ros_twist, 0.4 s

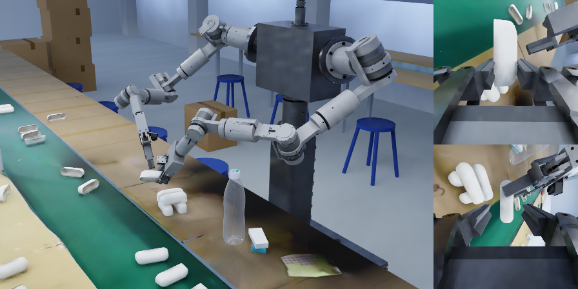R 515 -177 188, 18 76 -63, 36 54 76, 55. L 509 -112 154, 1 -72 -69, -50 -60 62, 32. Camera 1328 1478 926, -53 -78 -34, -83 56 0

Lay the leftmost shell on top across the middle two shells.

right_twist: {linear: {x: 0.007, y: 0.003, z: -0.009}, angular: {x: 0.01, y: -0.03, z: 0.01}}
right_gripper: {position: 0.056}
left_twist: {linear: {x: 0.002, y: 0.001, z: 0.000}, angular: {x: 0.00, y: 0.00, z: 0.00}}
left_gripper: {position: 0.028}
